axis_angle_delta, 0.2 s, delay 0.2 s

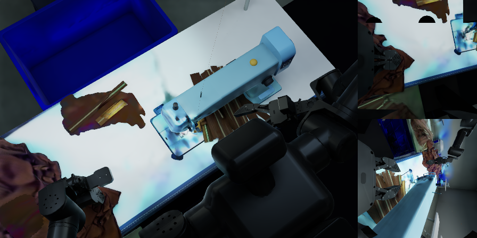R 229 -166 112, 43 75 -50, 87 -50 0, 54. L 295 356 44, -3 -17 -99, -98 21 -1, 0. Camera -49 268 1531, 27 -18 -95, -56 -83 0

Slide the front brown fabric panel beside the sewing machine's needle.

right position: 0.0 0.0 0.0; rotation: -0.12 0.84 -0.53 0.1; gripper: 5.5
left position: -0.3 -0.4 -0.3; rotation: 0.15 0.96 0.24 0.5
